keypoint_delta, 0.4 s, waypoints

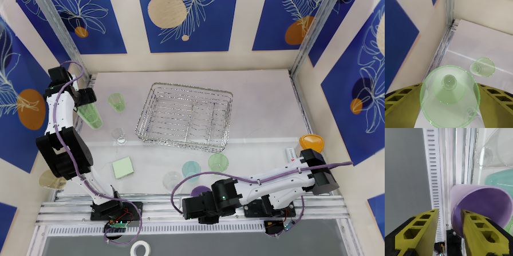R 29 834 165, -20 98 8, 1 -8 100, 36. L -493 760 608, -23 81 54, 92 0 38, 82. Camera 950, -1 85 52, 100 1 0

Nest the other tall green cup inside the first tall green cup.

R496498504487496502490498493 L504504494459491495534491526
